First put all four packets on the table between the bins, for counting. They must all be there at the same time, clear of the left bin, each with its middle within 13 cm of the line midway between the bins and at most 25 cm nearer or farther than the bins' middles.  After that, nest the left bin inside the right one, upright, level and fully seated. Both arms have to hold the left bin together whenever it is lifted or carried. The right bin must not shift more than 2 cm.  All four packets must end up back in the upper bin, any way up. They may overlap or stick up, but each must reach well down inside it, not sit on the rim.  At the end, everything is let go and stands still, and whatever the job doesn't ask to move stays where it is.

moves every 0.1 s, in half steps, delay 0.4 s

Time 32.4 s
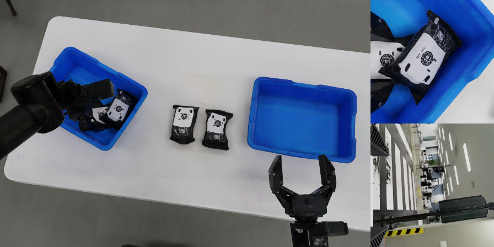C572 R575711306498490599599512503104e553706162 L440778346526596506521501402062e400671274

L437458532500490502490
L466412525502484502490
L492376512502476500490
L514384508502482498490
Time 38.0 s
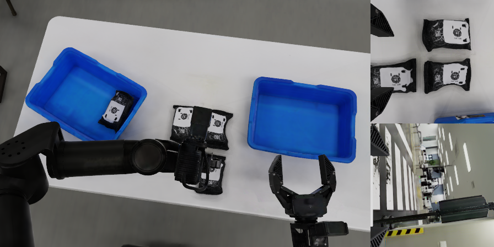C572 R575711306498490599599512503104e553706162 L508754311514597522597492475080e418679281

L375506583500512490500
L373506583500512492500e468478484
L373506581498512492500e482484491
L377506579496512491500
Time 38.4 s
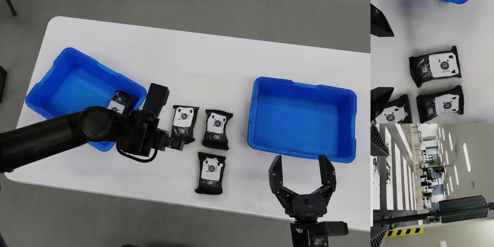C572 R575711306498490599599512503104e553706162 L484756325525595517592482464080e403670277

L376506577496512491500
L400502564498508492500
L423504545499506496500
L464502525
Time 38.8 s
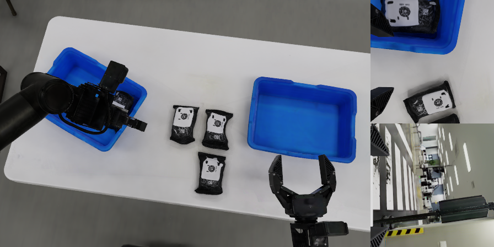C572 R575711306498490599599512503104e553706162 L462759338533594512586475455080e399666276

L488498512
L502498502
hold
hold
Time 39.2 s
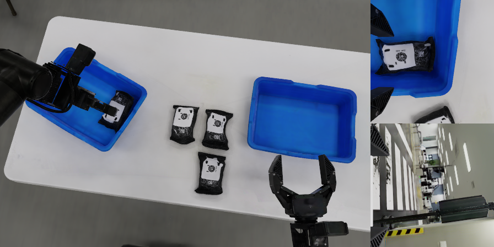C572 R575711306498490599599512503104e553706162 L446760348537592510583472451080e399663277

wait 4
L509524504
L520548508500500498500
L531576502
L531588502496500499500
L520568500498500502500
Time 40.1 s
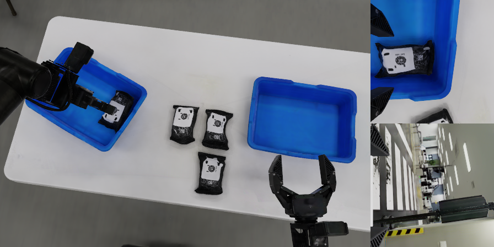C572 R575711306498490599599512503104e553706162 L447760350538592511582472451080e402664279

L504544501502500508500
L493524505507500513500
L491516506509500515500
L491508504509500515500
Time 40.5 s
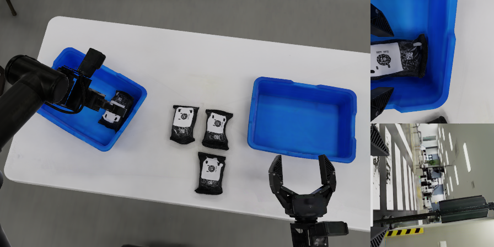C572 R575711306498490599599512503104e553706162 L453775351538592510582472450080e408670281

L487502507507500515500
L493506503507500515500
L497508505509500515500e501514494
L504506497503502506500
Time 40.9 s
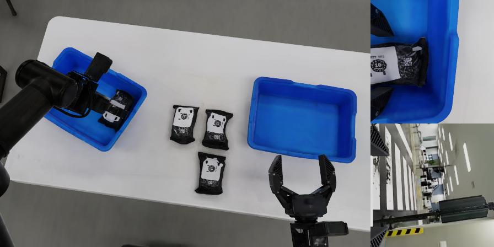C572 R575711306498490599599512503104e553706162 L451777353527595516585485449080e410672281

L505506493
L504504497
hold
hold
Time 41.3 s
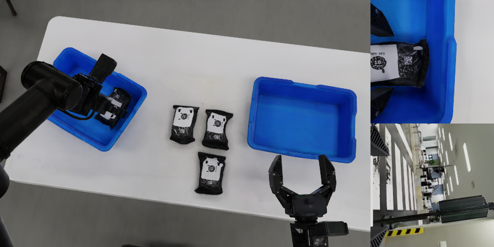C572 R575711306498490599599512503104e553706162 L450778354520596520585493449080e409672281

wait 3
L500500500500500500460
L500500500500500500460
L498500500500500502460
L496502501500500502460
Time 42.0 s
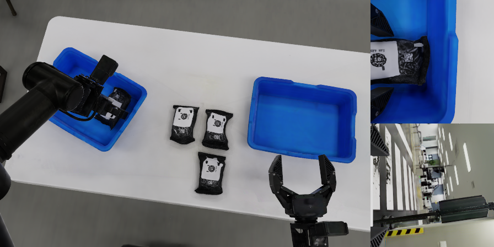C572 R575711306498490599599512503104e553706162 L450778354520596520585493448080e409673281

L498502500500500502460
L498502498500500502460
L498470500
L498440500
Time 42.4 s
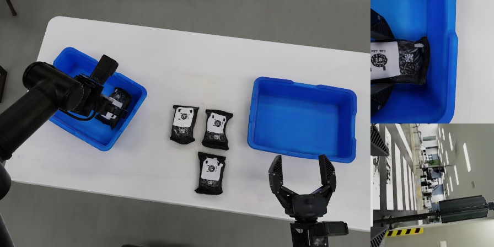C572 R575711306498490599599512503104e553706162 L450778354521596520585492448069e409673281

L500394508504490501490
L502364510507480505490
L506390509507476507490
L508426511507474507490
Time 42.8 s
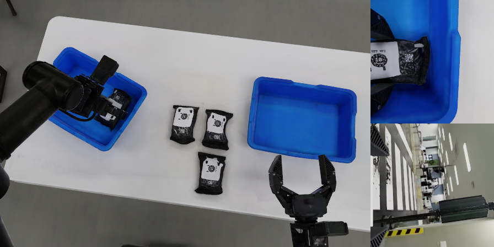C572 R575711306498490599599512503104e553706162 L449771352518596519586494450069e407670280

L504470501503484504490
L502492500e499510496
Le499510496
hold
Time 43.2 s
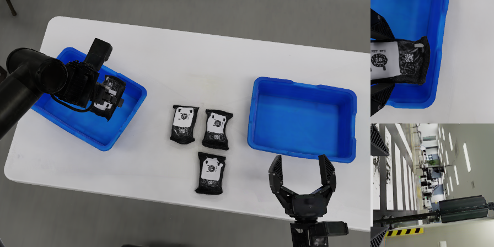C572 R575711306498490599599512503104e553706162 L450753354509596526593501464069e403666279

hold
hold
hold
L521496480
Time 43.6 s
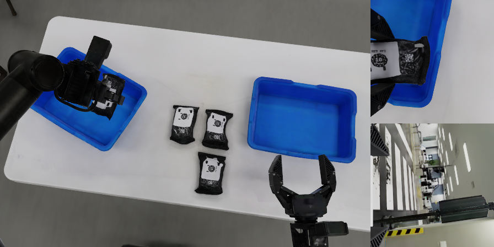C572 R575711306498490599599512503104e553706162 L450752354509596526594500466068e403668278

L539496460500496500490
L570500428500494498490
L586502406500490498490
L598502394498492498490
L598502394498492498490
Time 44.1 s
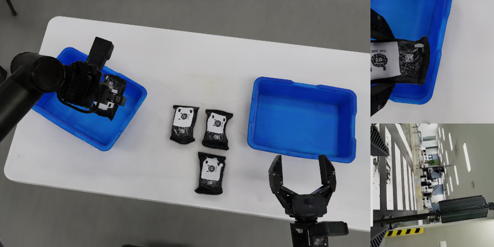C572 R575711306498490599599512503104e553706162 L454751350508596527595501468068e402669277

L600500393500492498490
L601502391500494498490
L603504389497494496490
L601508391497492496490
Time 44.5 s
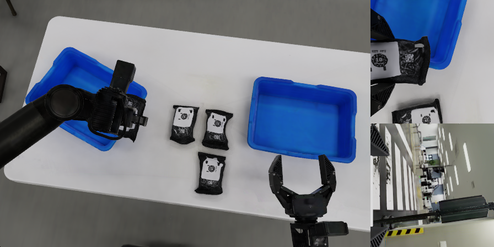C572 R575711306498490599599512503104e553706162 L471751332505596528597501477068e401676273

L586546408498494498490
L573582423498496498490
L534610457
L511622484e522524488
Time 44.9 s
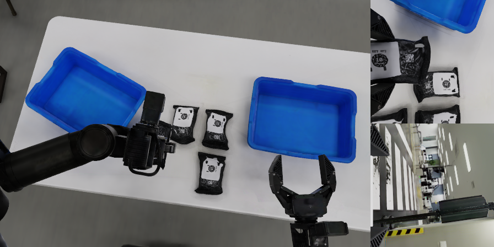C572 R575711306498490599599512503104e553706162 L491751312504596528599501484068e407686270

L494594499e512510498
L494558499
L500522502
L500508500
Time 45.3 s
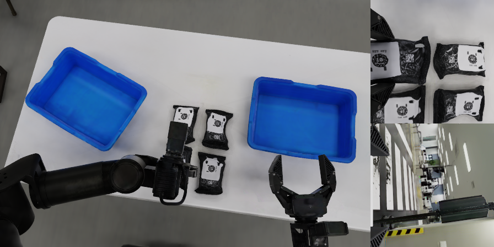C572 R575711306498490599599512503104e553706162 L501771303505596528599499486068e415695267

hold
hold
hold
L502502498500500500518
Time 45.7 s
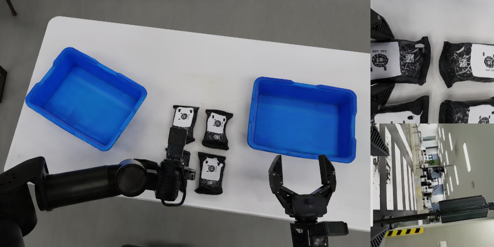C572 R575711306498490599599512503104e553706162 L500778303504596528599500486068e416697267

L502502498500500500518
L500502498500500500515
L498500500500500500507
hold
hold
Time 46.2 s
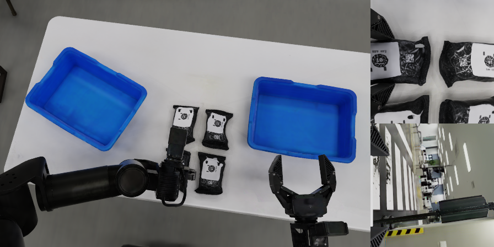C572 R575711306498490599599512503104e553706162 L500778303504596528599500486078e417697267

hold
hold
L500472502
L498442502
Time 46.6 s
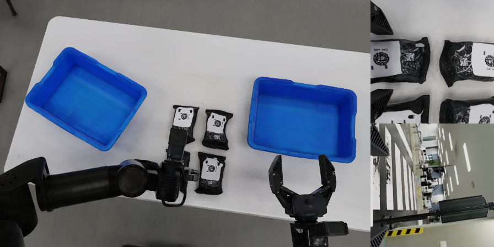C572 R575711306498490599599512503104e553705162 L500778303504596528599500486084e416696267

R481508506495500505460e539494489 L498396513
R461516510487498509460e548490487 L495370515
R422528517478492514460 L468374533507504495460
R405532522471494520460 L435392545509506492460
R393532525470494522473e515510515 L400434560511508492464e397408485
R391528527472494524483e524520530 L388466566512510490482e396406465
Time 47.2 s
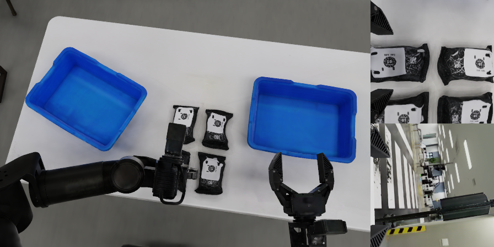C572 R572713307498494600599515502084e556705161 L499761302503596526599501486084e411691268

R385530528472492522493 L372488565511510492493
R388528530470492524500 L374494563511510492500
R390526529470494524500e480536567 L368494568511508492500
R394526531472494524500e482534575 L370496566511508492500
